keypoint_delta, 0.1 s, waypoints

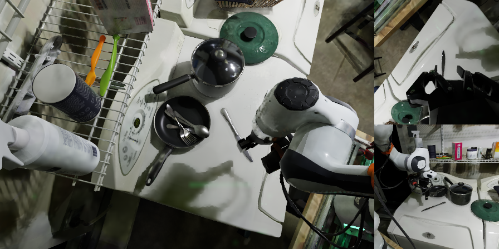R 211 710 137, 4 100 -8, -90 1 -43, 60. Camera 843, 0 96 27, 100 0 0

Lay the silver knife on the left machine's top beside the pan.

done
